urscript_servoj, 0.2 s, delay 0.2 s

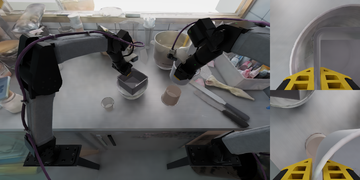R joints 21 83 76 -62 -8 -29, 294 -199 207, 29 27 -92, 78 -62 7, 8. L joints -35 122 106 -54 5 7, 395 43 119, 22 -26 -94, -69 -72 4, 3. Camera -75 1 568, 61 -1 -79, 0 -100 1
servoj([0.3727, 1.4454, 1.3337, -1.0751, -0.1456, -0.5125]) # right
rq_move(233) # right
servoj([-0.6190, 2.1366, 1.8561, -0.9452, 0.0845, 0.1307]) # left
rq_move(247) # left

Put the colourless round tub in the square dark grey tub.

rq_move(248) # right
servoj([-0.6122, 2.1206, 1.7486, -0.7952, 0.0839, 0.1365]) # left
rq_move(255) # left
